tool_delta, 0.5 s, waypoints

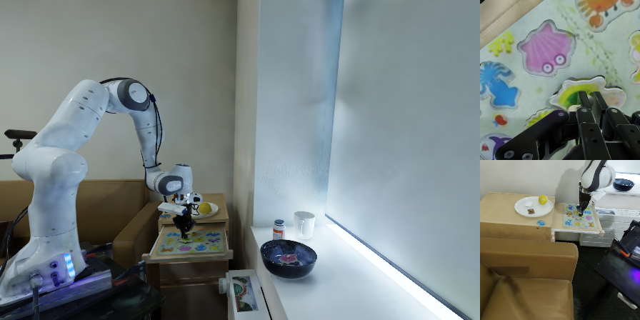R -268 507 1083, -1 100 0, -86 -1 51, 11. Camera 506, 0 13 99, 100 0 0

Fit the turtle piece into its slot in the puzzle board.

R497505501498500501489
